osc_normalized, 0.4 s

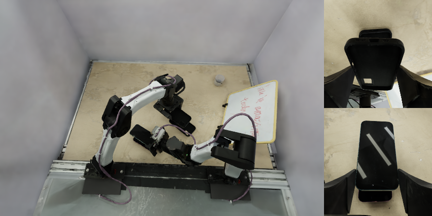R 156 82 63, 49 82 -29, 86 -51 1, 72. L 306 -35 95, 9 -9 -99, 77 -62 13, 75. Camera -126 7 910, 49 3 -87, 4 -100 -1

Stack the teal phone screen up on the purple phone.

[0.003, -0.005, 0.003, 0.000, 0.000, 0.000, 0.30, -0.018, -0.119, -0.087, 0.022, 0.032, -0.015, 0.22]
